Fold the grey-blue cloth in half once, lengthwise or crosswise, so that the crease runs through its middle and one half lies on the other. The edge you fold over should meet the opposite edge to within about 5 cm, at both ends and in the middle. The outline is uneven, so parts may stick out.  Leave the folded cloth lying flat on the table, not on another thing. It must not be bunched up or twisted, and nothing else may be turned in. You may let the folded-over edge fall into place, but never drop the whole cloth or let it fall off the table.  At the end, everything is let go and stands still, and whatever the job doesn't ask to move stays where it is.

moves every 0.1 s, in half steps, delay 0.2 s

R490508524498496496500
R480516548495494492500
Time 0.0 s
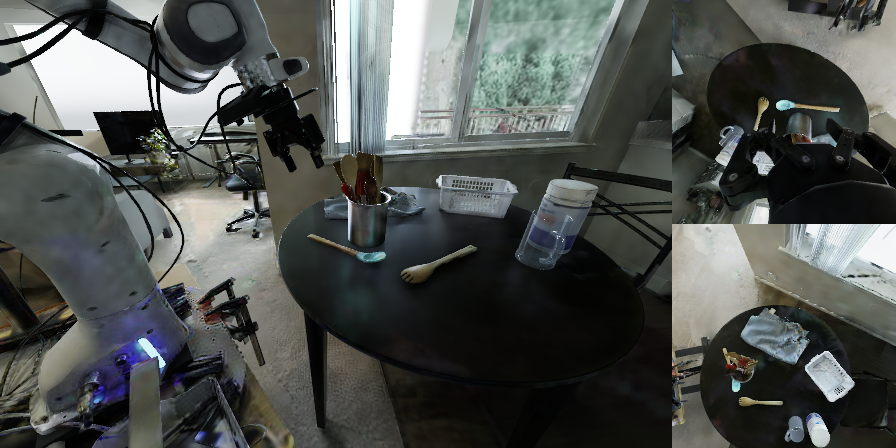C527 R483540384534594505424524561088e373455303

R463528587491488488500
R455538615489484484500
R448544635488482481500
R450548643486482480500
R453546649486480480492
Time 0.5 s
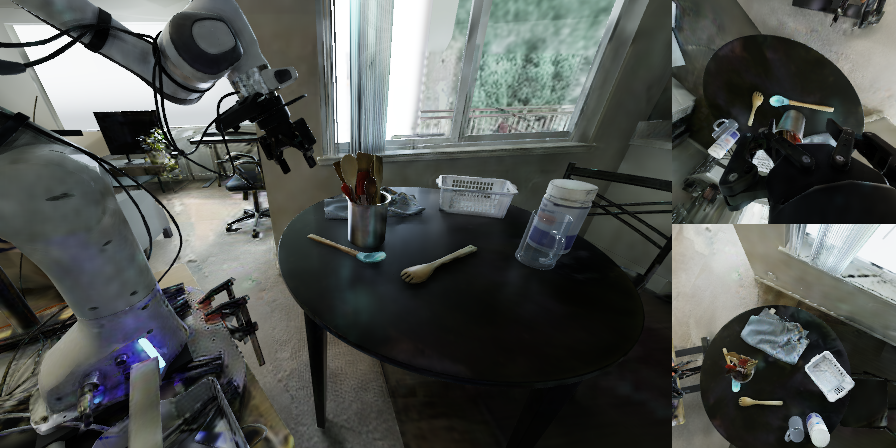C527 R475545397540591503422532553088e376453308

R456546656486480480492
R465550659488480481487
R472554661488482481493
R481560664489482484489
R486564668488482485494
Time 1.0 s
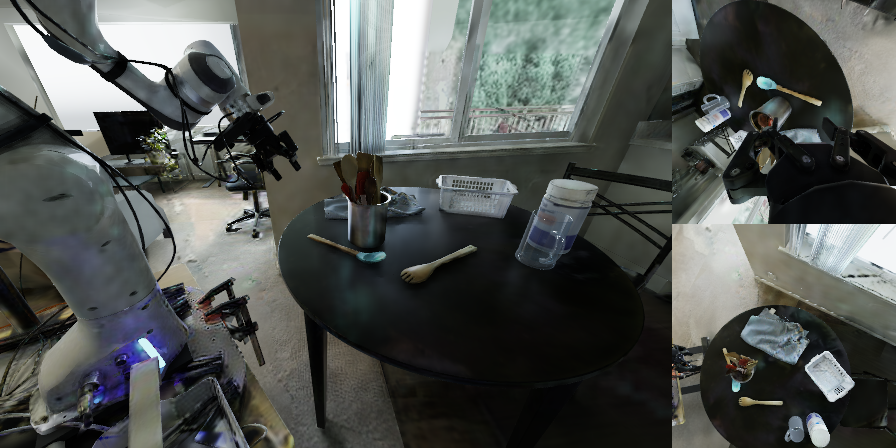C527 R465553420552585501421548540075e384448323

R493568667487484487487
R499570670487484487492
R505576672488486488486
R511584673490486489494
R515590671488486488489
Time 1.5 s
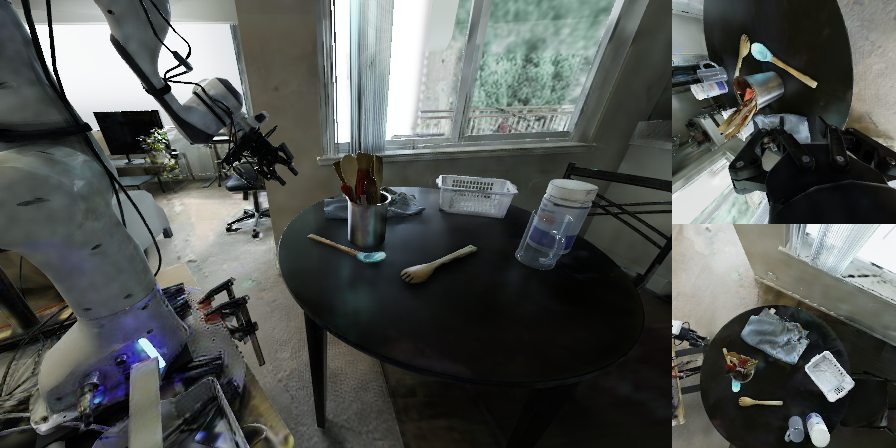C527 R461563447564577502425562522058e406449347

R516596669488486485493
R522598664487486483488
R524598660487486483493
R528594649487486483495
R533588638485486482500
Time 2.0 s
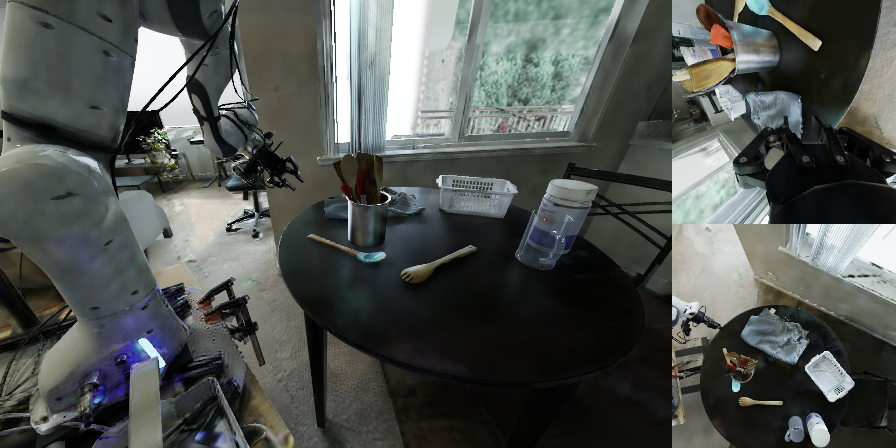C527 R462580477572570505430571507040e430467374

R538582617487486483500
R540578600487486483500
R544570569491490488500
R546562547494494491500
R542546531494498494500
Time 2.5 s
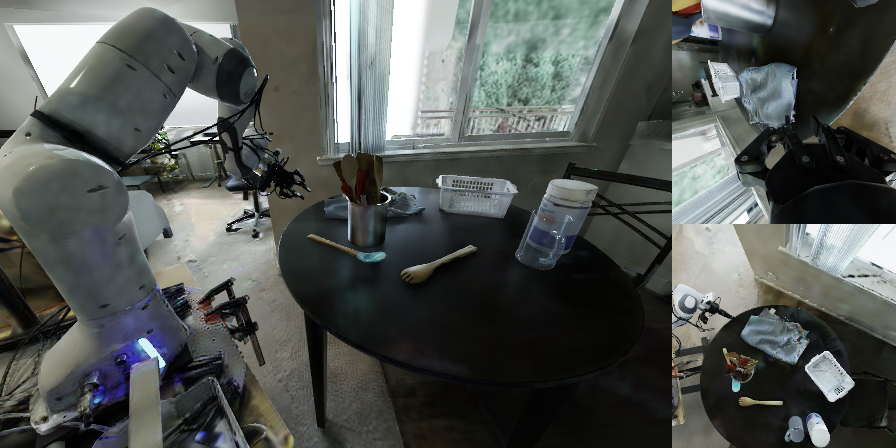C527 R466595495576564507436576498040e434486390

R536534525496498495500
R524516522498496496500
R514504520499496494500
R507498519500496496500
R506494518500494496500
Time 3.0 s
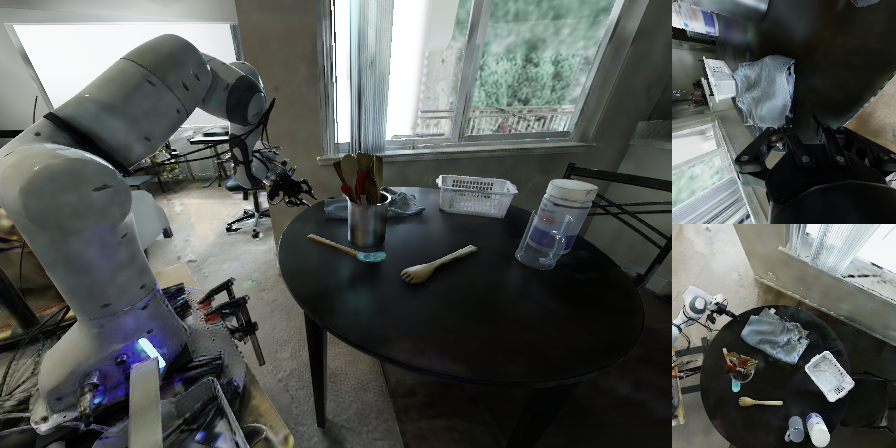C527 R472604497577563505437577496040e435495395

R507494516499496497500
R506494513
R504496512
R502500508
R501502506
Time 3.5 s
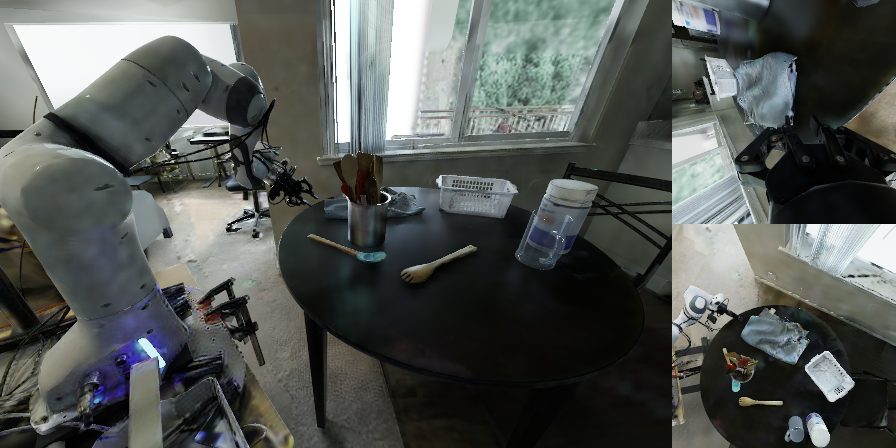C527 R473603499578562506438578496040e434496396

R501504503
hold
hold
hold
hold
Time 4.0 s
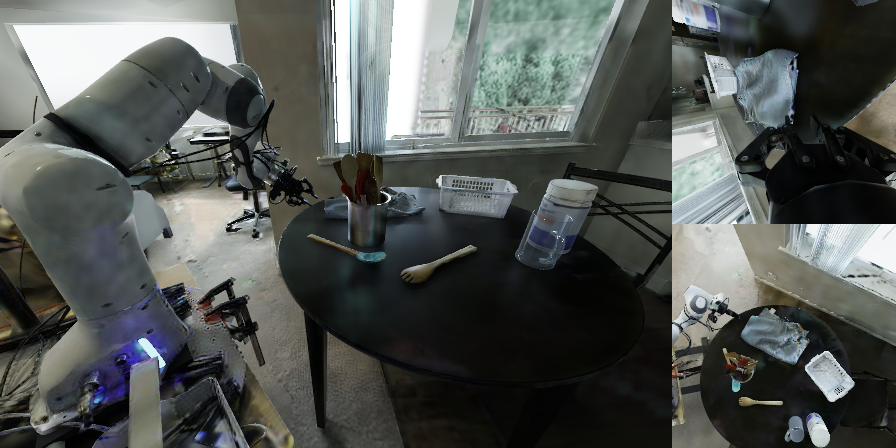C527 R473604500578562506438578495040e434497396

hold
R504500498
R510504495
R512504496
R516506493
R516508493
R516508493
R516508493
R517508492
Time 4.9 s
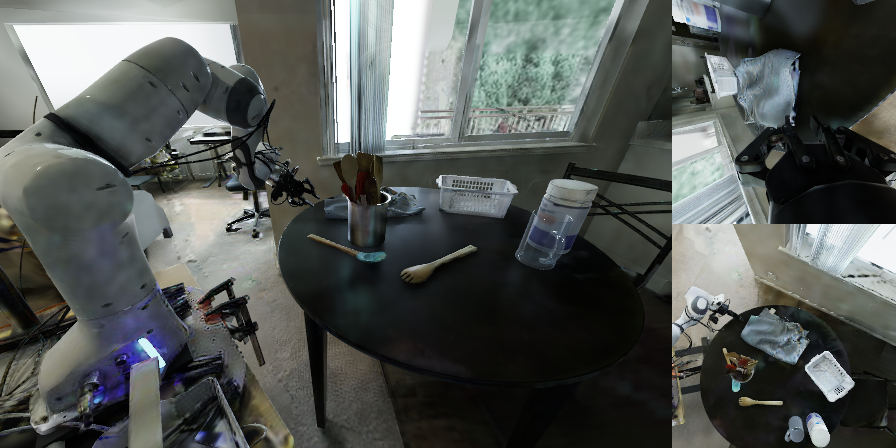C527 R475604499578562507438579495040e434497396

R516508493
R517510492
R517510492
R516510493
R516510493
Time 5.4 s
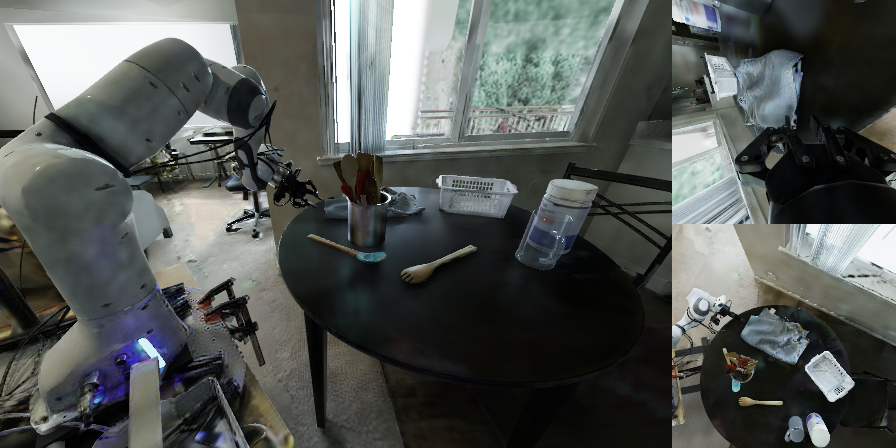C527 R478605499578562507439579495040e435497396

R518512494
R515510495
R517512496500500500500
R517514496
R515512498
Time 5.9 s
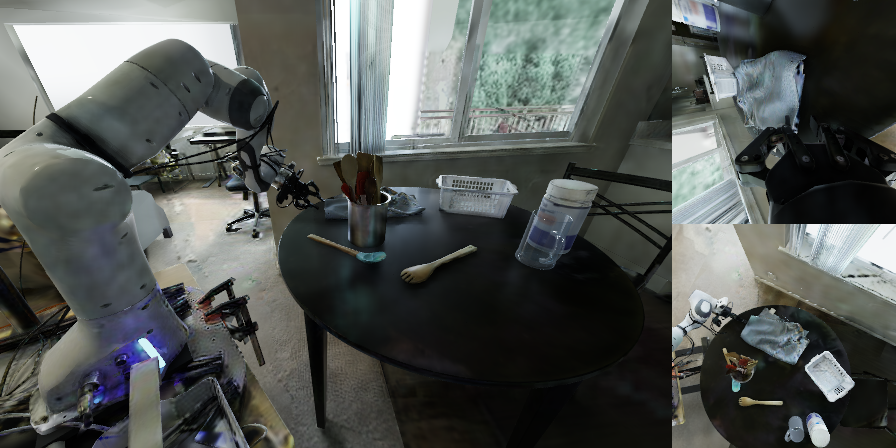C527 R480607498579562507439579494040e436498396

R514514499
R516514501
R513512501
R514514499
R514516499
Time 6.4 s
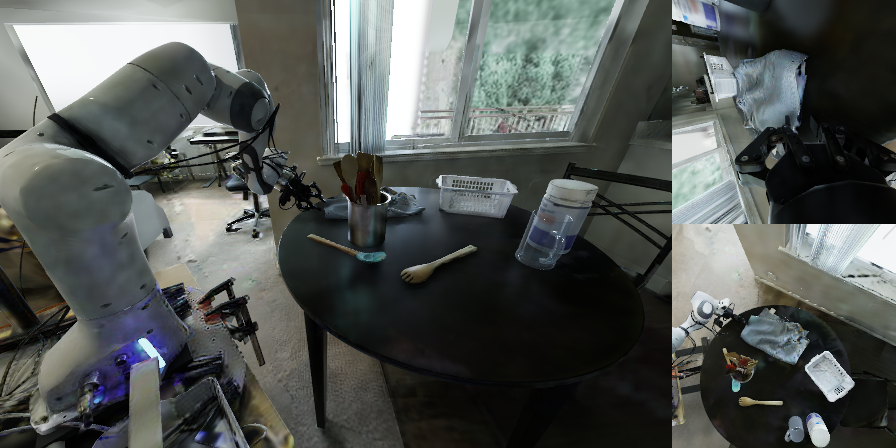C527 R483609498579561507439579494040e437499396

R514518499
R515522498
R517526496
R500500500500500500500
R500500500
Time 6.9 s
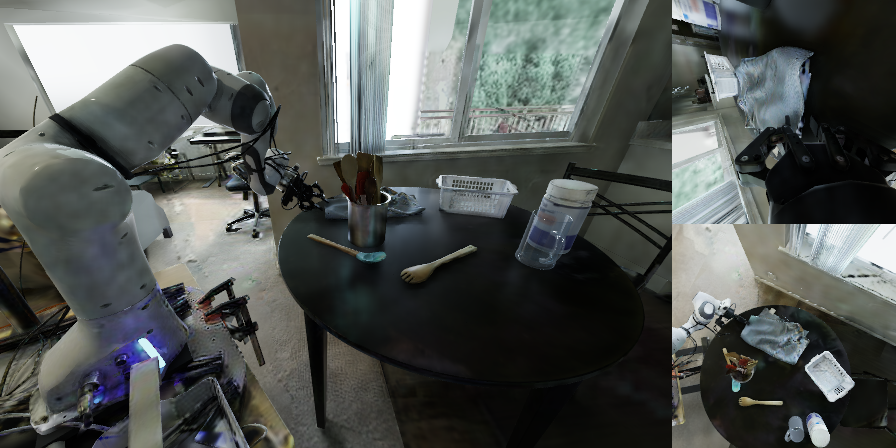C527 R485609499580560507440580494040e437500396

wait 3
R509500501501500503500
R518498502500500507500
R525500501500500507500
R527504498
R519506495500502504460
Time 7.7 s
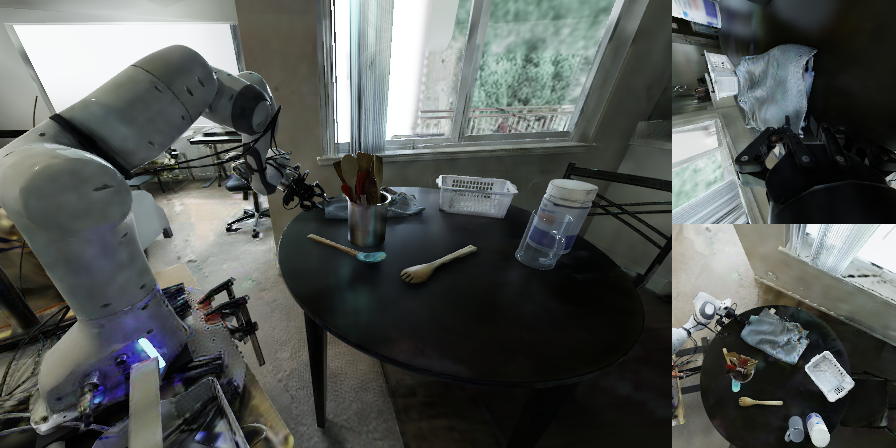C527 R487608500579561508440580494040e438501396

R509508496500502504460
R502508497499502502463
R499506497499502502472
R499504497499502502481
R499502497501502503490
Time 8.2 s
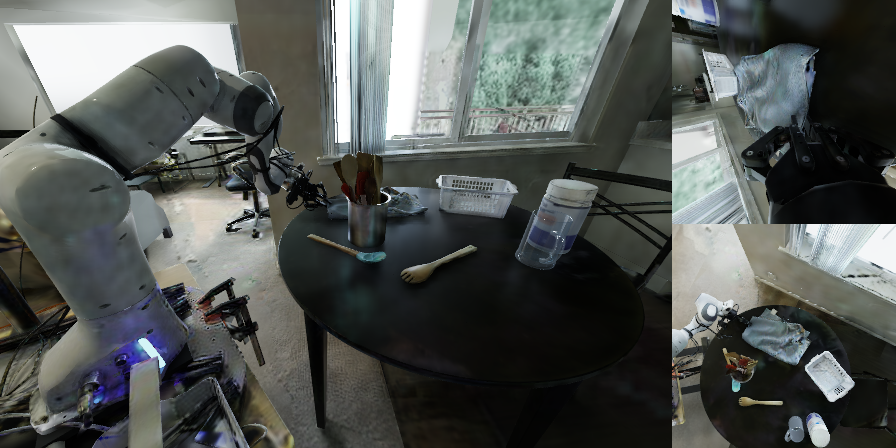C527 R489608500579561508439579494014e439501395

R499502497499502502491
R499502497499502502491
R499502497
R499502497
R499502497
hold
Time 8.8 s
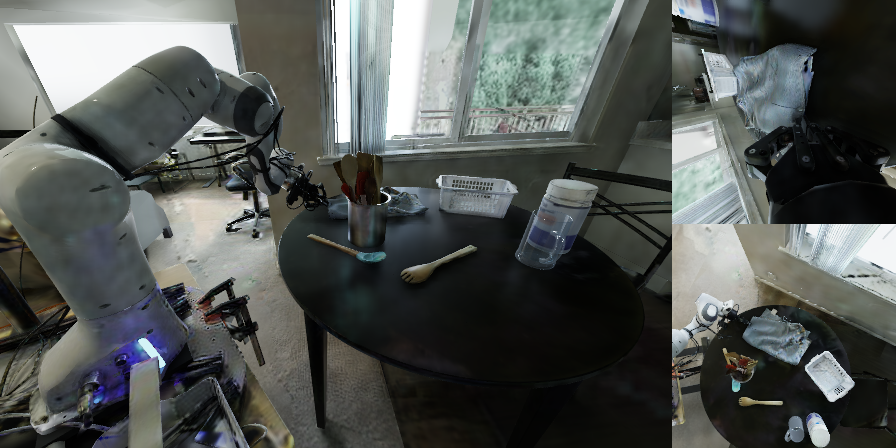C527 R489609500579561508439579494009e439501395

R490480489502502508491
R480458483504502512491
R466424472506504520491
R457394459508502526491
R446374443508502529491
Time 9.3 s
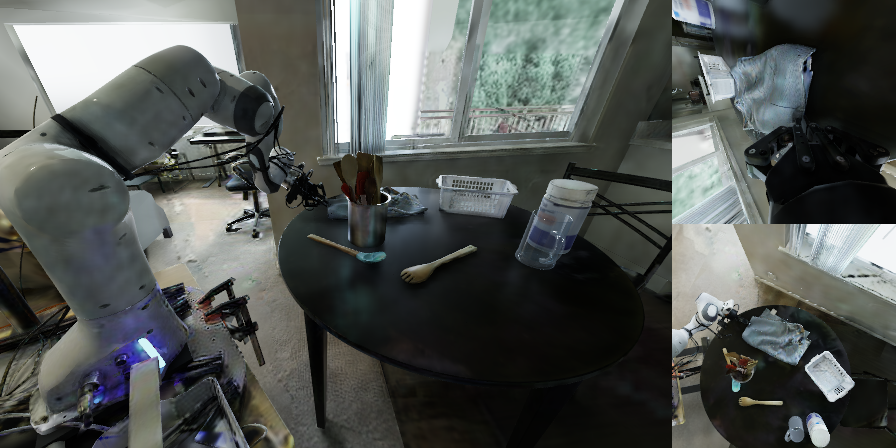C527 R488607500575566506434575497009e440497393

R438364429508502529491
R431366418508502529491
R429370409508502529491
R427376406507502528491
R429380402507502528491
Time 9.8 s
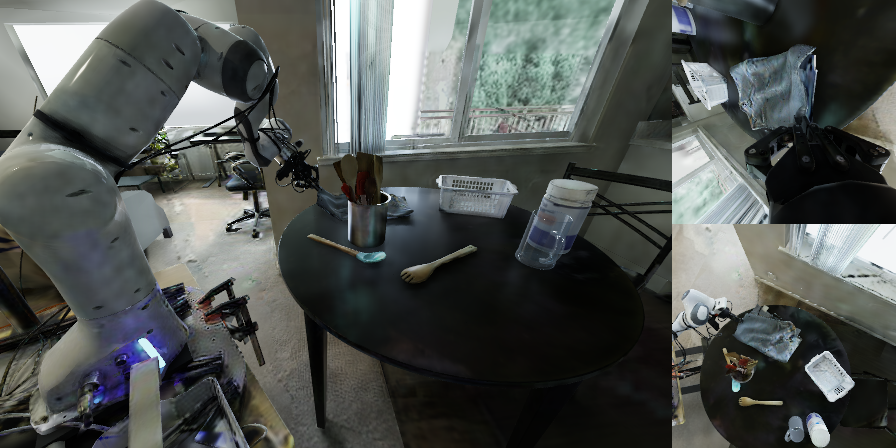C527 R479587496561579509421561504009e440482383

R430382400508502526491
R430384400506504525491
R454418415503502514491
R475454433
R491486450
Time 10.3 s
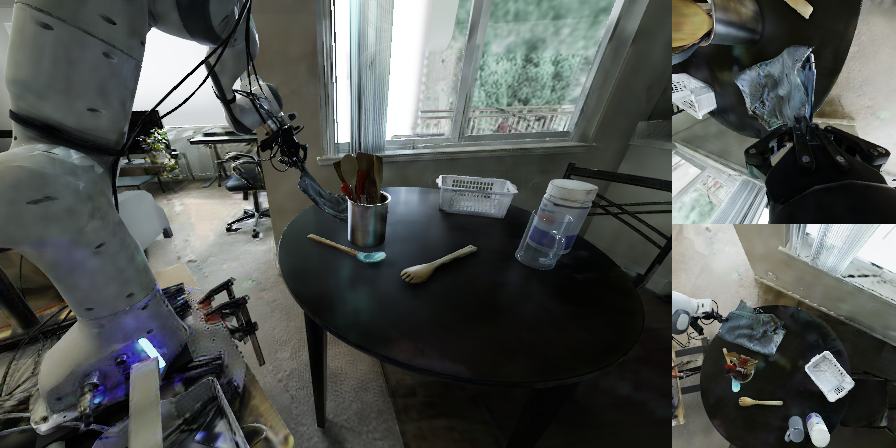C527 R464563485540590513409539510009e435463367

R495504462
R497508470
R500502474
R500498477
R501492484
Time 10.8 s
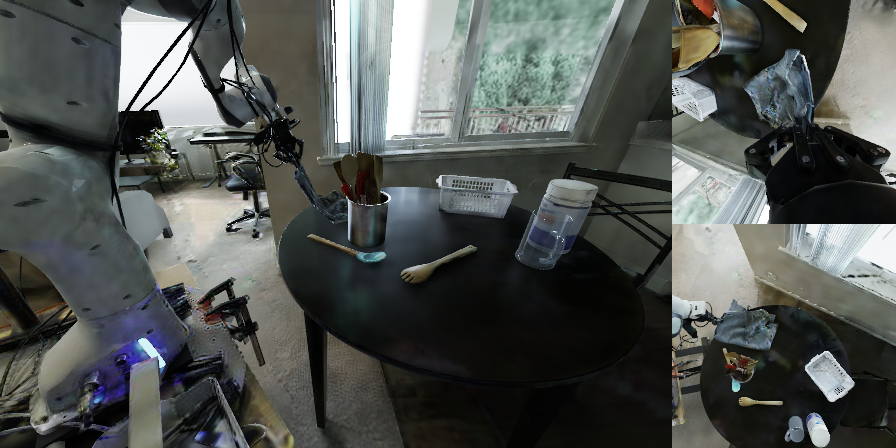C527 R463561481540591513409539509009e431459362

R499492490
R498494496
hold
hold
R500502504
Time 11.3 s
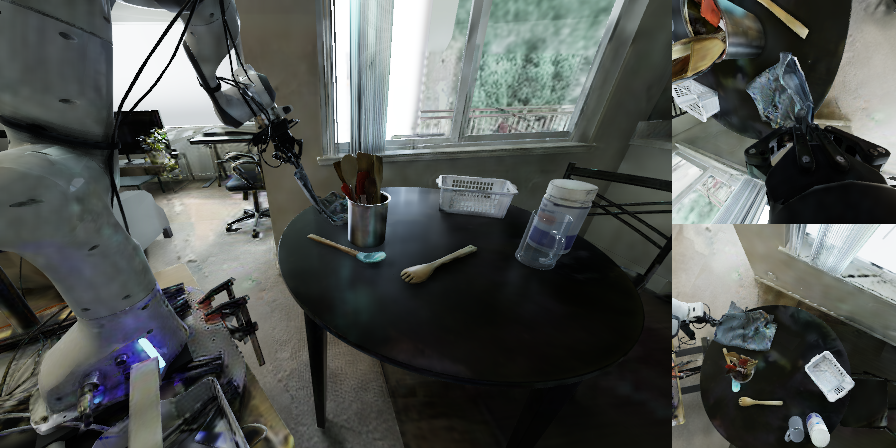C527 R463561479542590513409541509009e430457360

R500502504
R500502504
R500502504
R501502503
R501502503
R501502503
R501502503
R500502504
R500502504
R500502504
R500502504
R500502504
R500502504
R501502503
hold
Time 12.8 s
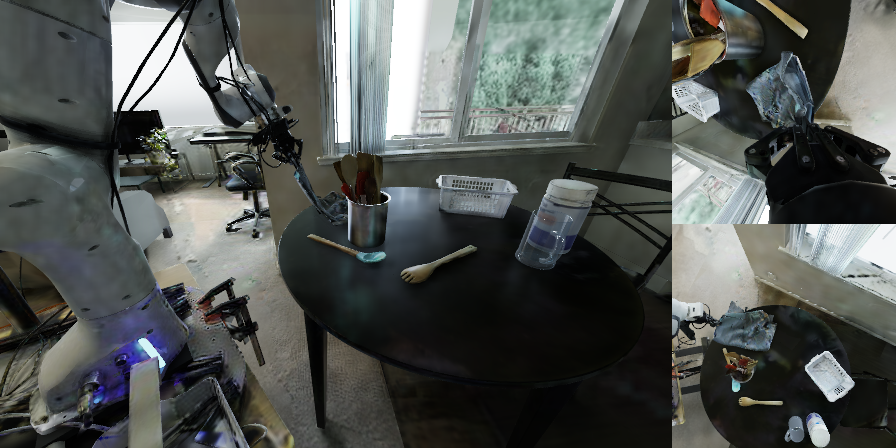C527 R463561479542590513409541509009e429457360

hold
hold
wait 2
R525488508494498513491
R552478515489496526491
R578472522483492539491
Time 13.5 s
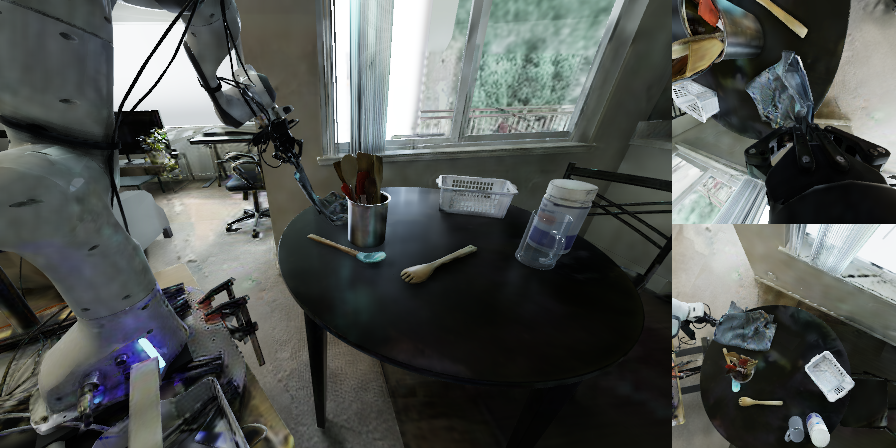C527 R463561479541590513409540510009e431458360

R593474524479488546491
R598484532480486548491
R597494536480484548491
R602504544483482539491
R611512549486478531491
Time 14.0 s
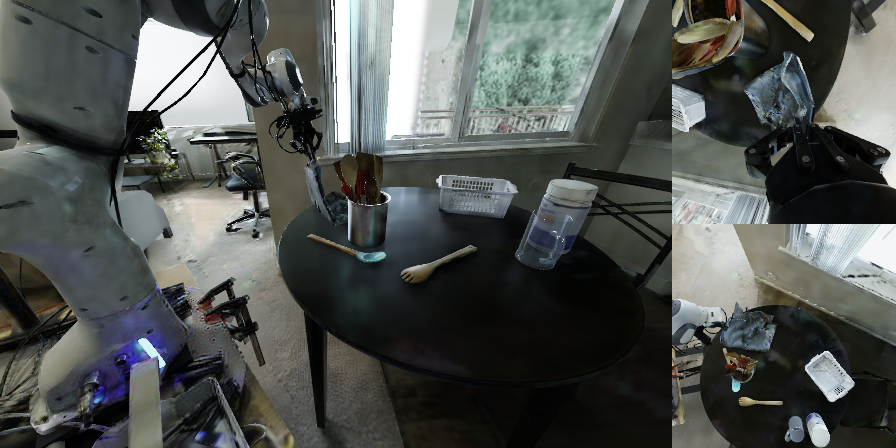C527 R480554482519598504402519503009e442466365

R612526550488476519491
R611534552490474513491
R612544550493474500491
R618552549495474490491
R617560543495474478491
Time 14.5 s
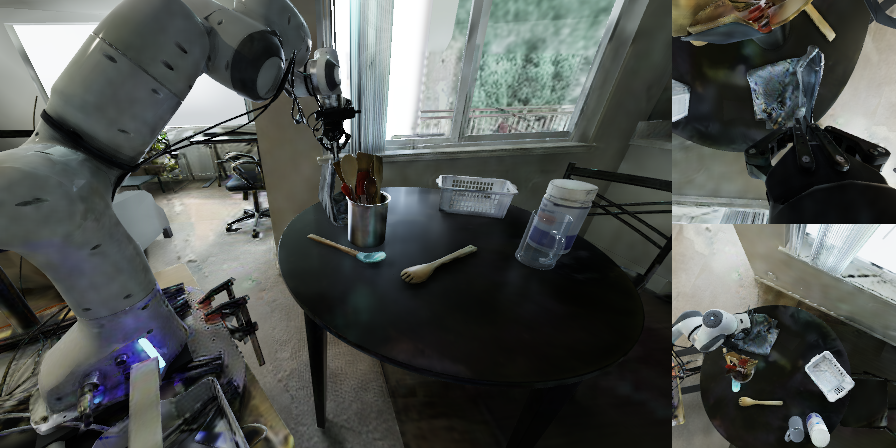C527 R502557489507600501401507490009e452486377

R611566540496474472491
R597570534497476470491
R585568533498478468491
R572558528500482469491
R564546523499482471491
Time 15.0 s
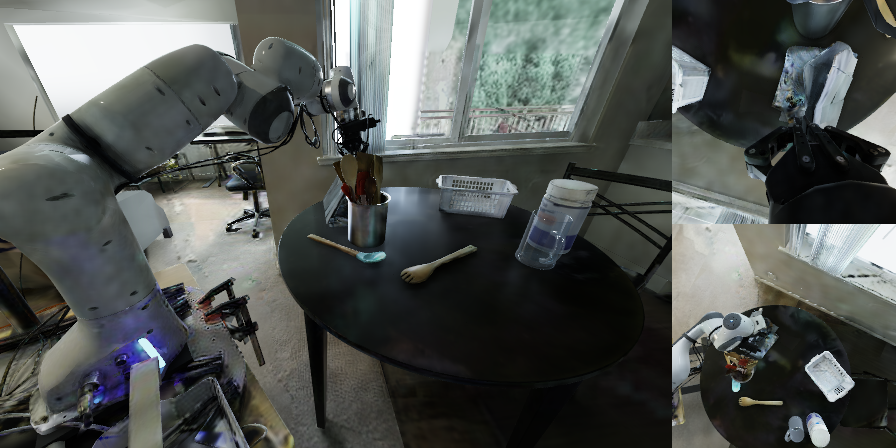C527 R520568495519598502404519479009e453502387

R552534518499486476491
R544526516497488477491
R531512510499492483491
R521504508498492487491
R514496504497494489491
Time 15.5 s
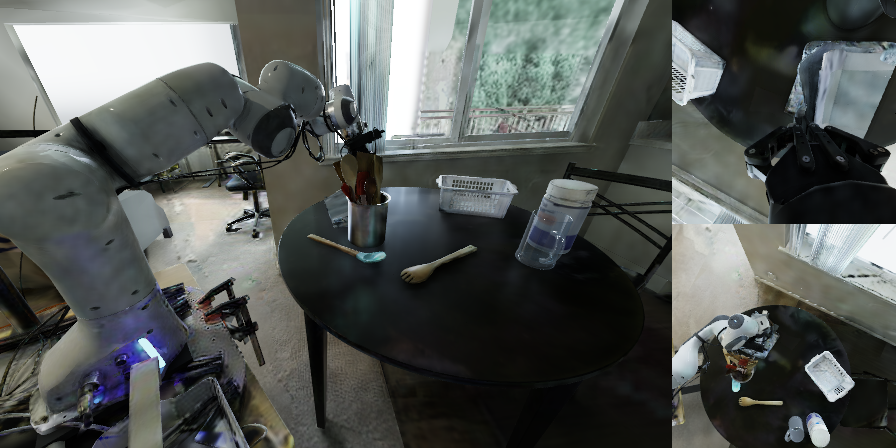C527 R529578498531595504409531473009e453510389

R512492503496494491491
R511492502495494492491
R509494501497496493491
R506496501497496493491
R504498500
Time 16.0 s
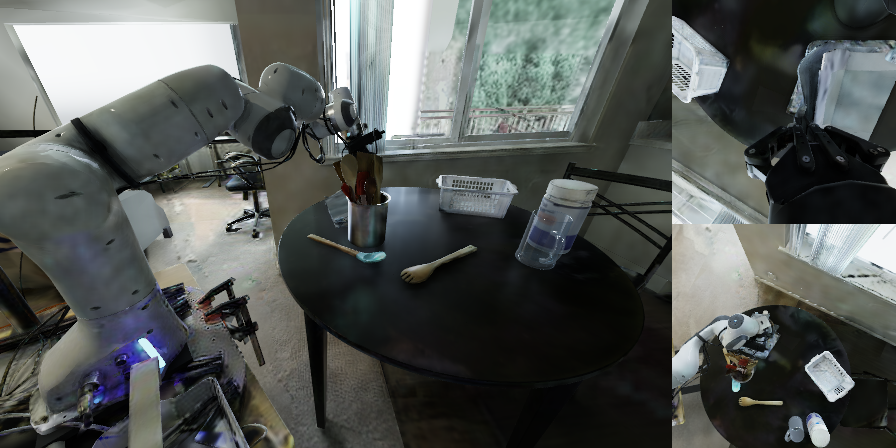C527 R531578499534594505410534472009e453510390

hold
R503496499500498500531
R501496498500500500531
R498490499500500500540
R494488499500500500531
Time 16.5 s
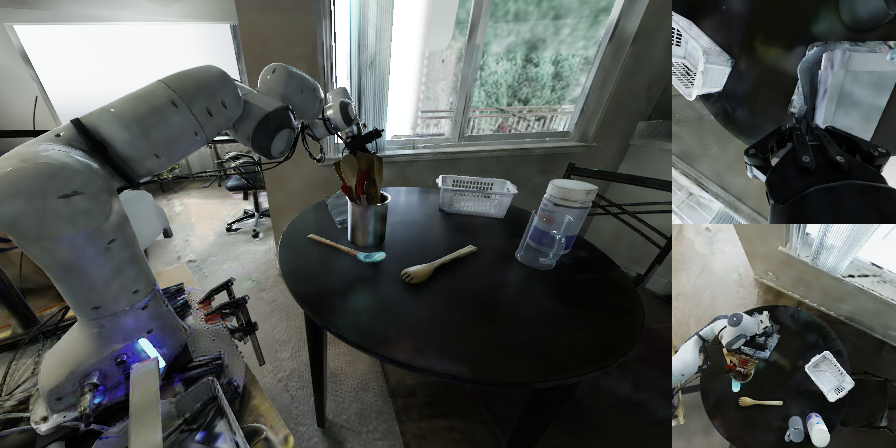C527 R532578499536593504411536470015e452511390

R483464497500500500523
R473442495499500502514
R449420483499500502505
R426410471
R402414454497504505500
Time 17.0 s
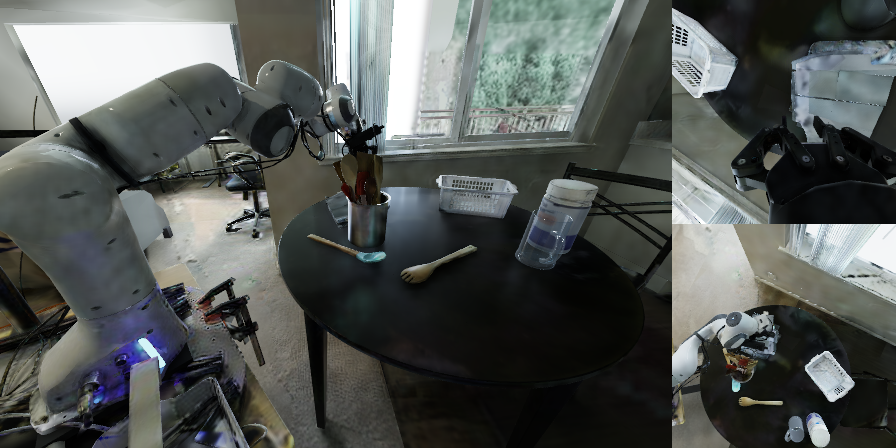C527 R531572501538592506413538470050e451506389

R387420440496506507500
R378430427496506507500
R374436418496506507500
R402460426498506508500
R433482438498506508500
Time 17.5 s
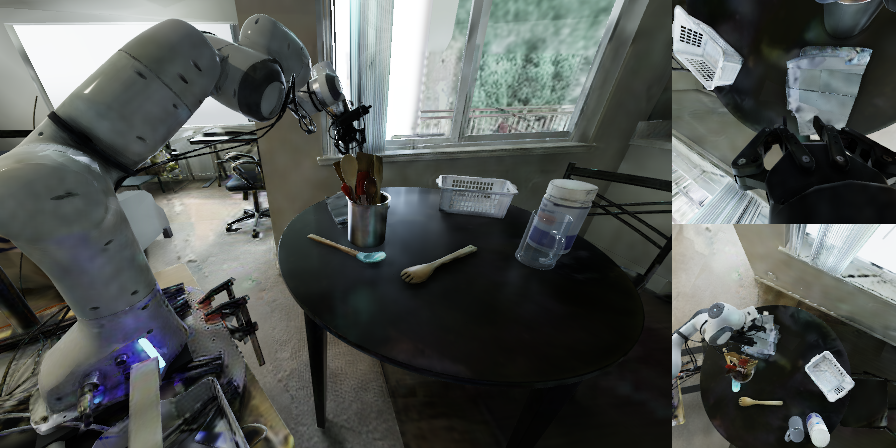C527 R518557499538592507413538469050e449491384

R458502451499506506500
R470512465500506507500
R472514473500504507500
R473508479501504506500
R474504482501504506500
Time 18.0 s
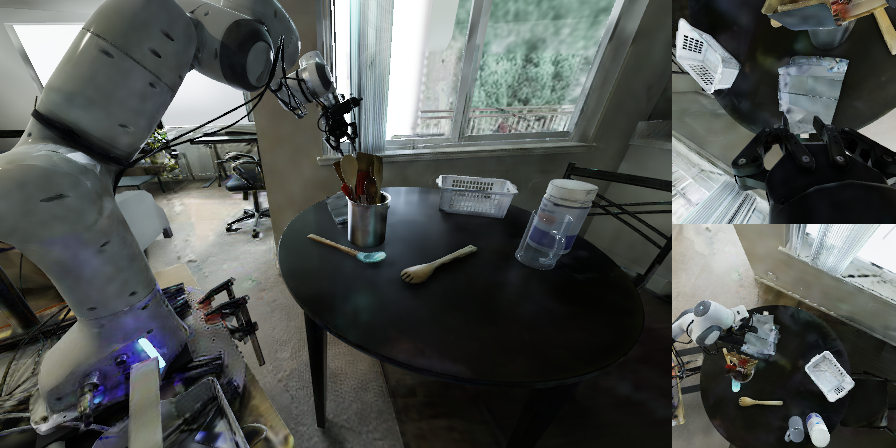C527 R511552493538592505413538469050e447479377

R476506485
R481510488
R489512495
R496510500
R501506503
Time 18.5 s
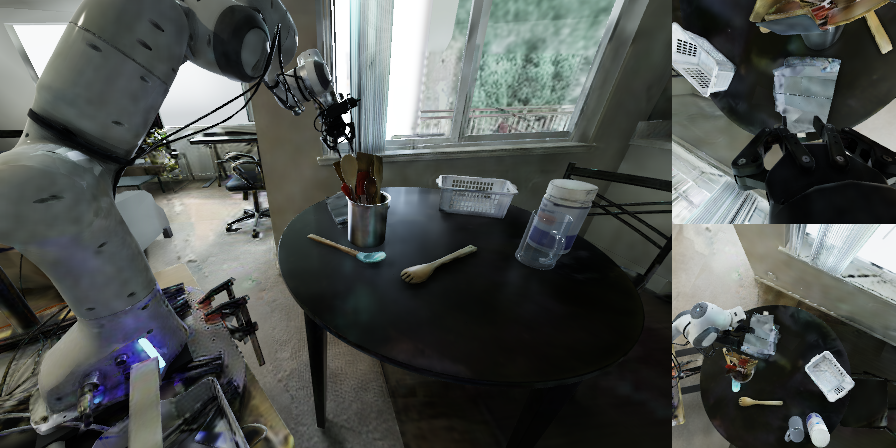C527 R508552491536593505411536471050e446476374

R504502505
R504498505
R504498505
R504498505
R504498505
R502500504
R502500504
R502500504
R502500504
R502502504
R501502503
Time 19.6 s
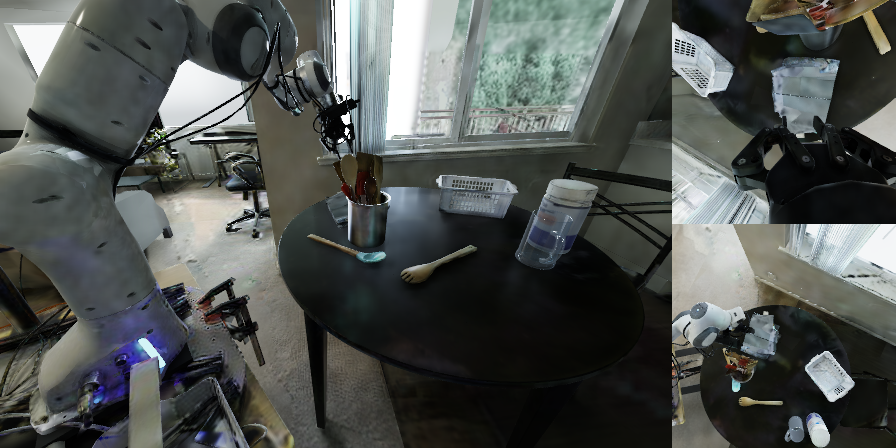C527 R508553490536593505411536471050e446476374

R501504503
R501504503
R501504503
hold
hold
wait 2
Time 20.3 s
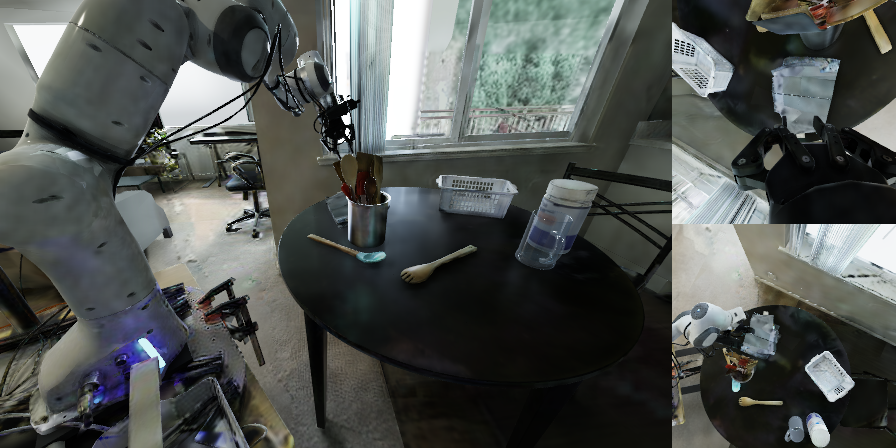C527 R508553491536593505411535471050e447476374

hold
hold
hold
hold
hold
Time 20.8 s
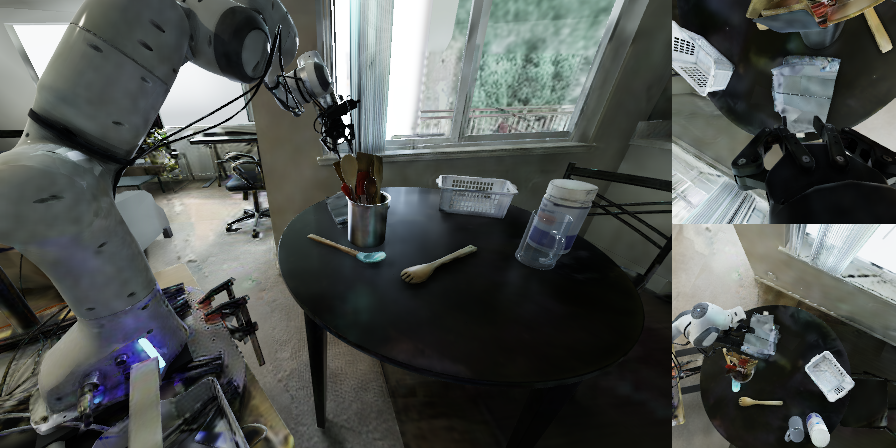C527 R508553491535593505411535471050e447477375

done
